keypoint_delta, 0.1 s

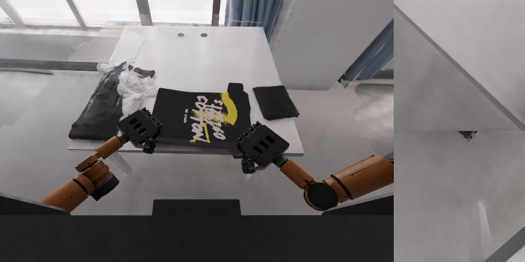R 212 696 311, 5 100 1, -1 1 -100, 0, tips -99 -84 139, -89 -98 128, -43 -76 99, -37 -90 42, -19 -109 35. L -213 742 416, -5 100 1, 9 -1 100, 1, tips -97 83 139, -88 98 130, -43 81 111, -37 91 43, -18 109 35. Base. Head 0 58. Camera 794, 0 85 53, 100 0 0

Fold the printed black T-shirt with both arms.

R504469516500501495500500495t500500500i500500501m500500500r500500500l500500500 L502485506501500490502500499t500500500i500500500m500500500r500500500l500500500 B500500500
